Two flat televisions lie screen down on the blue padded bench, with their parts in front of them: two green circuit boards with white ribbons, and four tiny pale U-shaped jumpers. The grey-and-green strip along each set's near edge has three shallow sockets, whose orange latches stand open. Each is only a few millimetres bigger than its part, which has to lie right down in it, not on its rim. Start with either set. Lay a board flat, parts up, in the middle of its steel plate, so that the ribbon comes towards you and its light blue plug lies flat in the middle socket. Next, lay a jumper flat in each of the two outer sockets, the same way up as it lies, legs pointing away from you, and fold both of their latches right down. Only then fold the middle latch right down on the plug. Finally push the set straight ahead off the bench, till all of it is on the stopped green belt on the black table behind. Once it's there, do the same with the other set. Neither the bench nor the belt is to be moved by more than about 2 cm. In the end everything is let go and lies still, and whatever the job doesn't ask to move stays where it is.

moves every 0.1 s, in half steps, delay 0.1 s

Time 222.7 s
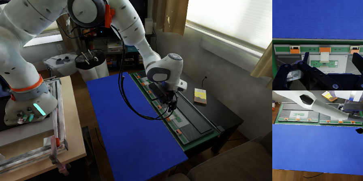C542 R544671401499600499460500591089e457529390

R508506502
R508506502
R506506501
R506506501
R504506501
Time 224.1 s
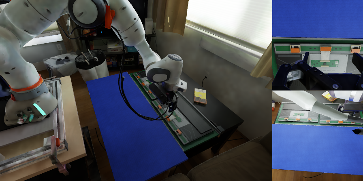C542 R545672401500600499460500591089e457529390

hold
hold
hold
hold
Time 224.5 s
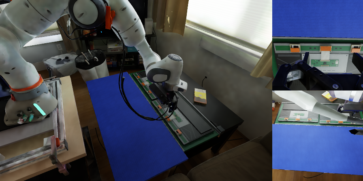C542 R546672401500600500460500591089e457530390

hold
hold
hold
hold
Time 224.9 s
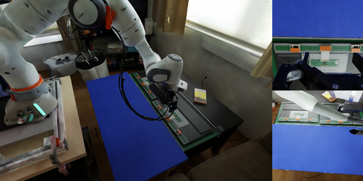C542 R546672401500600500460500592089e457530390

hold
hold
hold
hold
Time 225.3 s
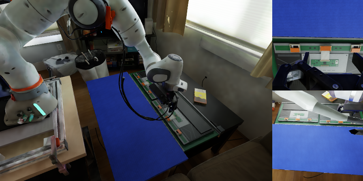C542 R546672401500600500460500592089e457530390

hold
hold
hold
hold
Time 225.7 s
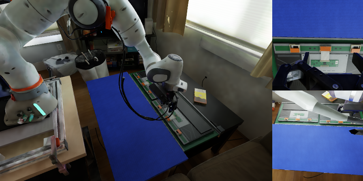C542 R546672401500600500460500591089e457530390

done
